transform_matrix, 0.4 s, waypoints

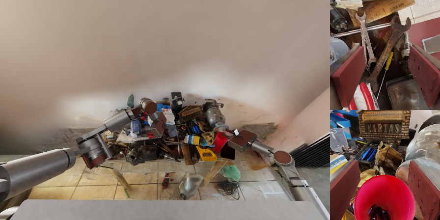R 534 -413 232, 79 47 -40, 54 -84 8, 45. L 528 -1 208, -9 -41 -91, -97 24 -1, 41. Base. Camera 61 0 881, 73 1 -68, 1 -100 -1
right matrix: 0.302 0.537 0.787 0.534 0.280 -0.839 0.465 -0.413 0.911 0.080 -0.404 0.232; gripper: 0.045
left matrix: -0.226 -0.969 -0.095 0.528 -0.881 0.245 -0.405 -0.001 0.416 -0.008 -0.909 0.208; gripper: 0.041
base: 0.000 0.000 0.000

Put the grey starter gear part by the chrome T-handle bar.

right matrix: 0.300 0.538 0.787 0.535 0.284 -0.839 0.465 -0.394 0.910 0.084 -0.405 0.269; gripper: 0.046
left matrix: -0.227 -0.969 -0.096 0.528 -0.881 0.246 -0.405 -0.001 0.416 -0.007 -0.909 0.208; gripper: 0.042
